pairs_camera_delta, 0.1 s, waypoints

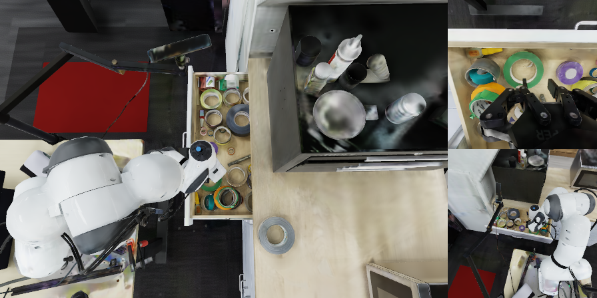R -72 90 1140, 0 25 97, -1 -97 25, 42. Camera 1091, 0 -22 -97

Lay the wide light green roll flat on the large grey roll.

position x=+2 y=-5 z=+26 rotation rx=+0.0 ry=+0.3 rz=+0.0 grip=+1
